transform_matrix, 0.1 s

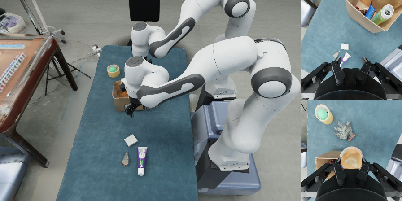R 515 -146 215, 3 -3 -100, -96 -28 -2, 63. L 476 178 258, 0 3 -100, -73 -69 -2, 69. Camera 344 744 1101, 7 -60 -79, -99 -12 0
right matrix: 0.277 -0.960 0.034 0.515 -0.960 -0.278 -0.033 -0.146 0.041 -0.024 -0.999 0.215; gripper: 0.063
left matrix: 0.688 -0.726 0.003 0.476 -0.726 -0.687 0.029 0.178 -0.019 -0.022 -1.000 0.258; gripper: 0.069

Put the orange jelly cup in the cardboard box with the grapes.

right matrix: 0.252 -0.968 -0.002 0.548 -0.968 -0.252 -0.004 -0.102 0.003 0.003 -1.000 0.224; gripper: 0.023
left matrix: 0.682 -0.732 -0.001 0.469 -0.732 -0.682 0.002 0.175 -0.002 -0.001 -1.000 0.254
